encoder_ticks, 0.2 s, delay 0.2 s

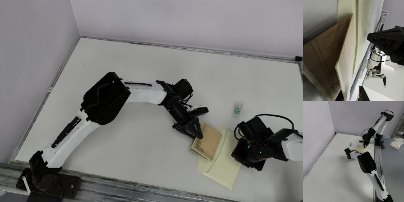R joints 40 81 33 -25 0 63, 194 -234 25, 21 18 -96, 35 90 25, 0. L joints -47 147 109 -30 64 -33, 251 -86 41, -55 -73 -42, -14 -41 90, 19. Camera -215 9 863, 59 10 -80, 16 -99 0
2506,2969,2420,1762,2046,2761,0,1517,3718,3287,1711,2776,1678,19

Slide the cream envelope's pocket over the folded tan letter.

2502,2979,2403,1784,2042,2750,0,1536,3656,3217,1716,2757,1688,20
